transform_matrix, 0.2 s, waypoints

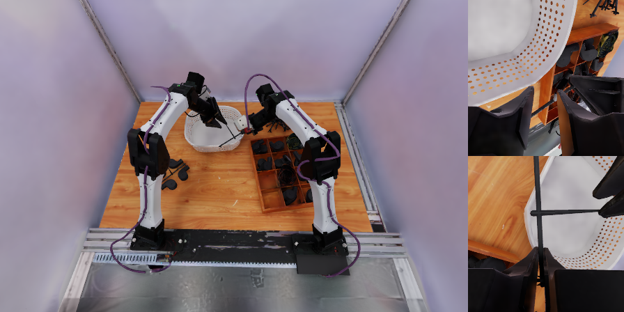R 428 -15 145, -10 73 -67, 74 51 44, 5. L 460 77 166, 26 -56 -79, 21 -77 61, 24. Camera -110 -2 853, 51 3 -86, 2 -100 -2
right matrix: -0.668 0.737 -0.104 0.428 0.451 0.512 0.731 -0.015 0.592 0.441 -0.675 0.145; gripper: 0.005
left matrix: 0.943 0.206 0.260 0.460 0.320 -0.767 -0.555 0.077 0.085 0.607 -0.790 0.166; gripper: 0.024

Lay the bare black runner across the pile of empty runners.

right matrix: -0.573 0.820 -0.012 0.447 0.532 0.383 0.755 -0.041 0.624 0.426 -0.656 0.151; gripper: 0.000
left matrix: 0.918 0.216 0.331 0.440 0.348 -0.839 -0.417 0.118 0.188 0.499 -0.846 0.159; gripper: 0.040
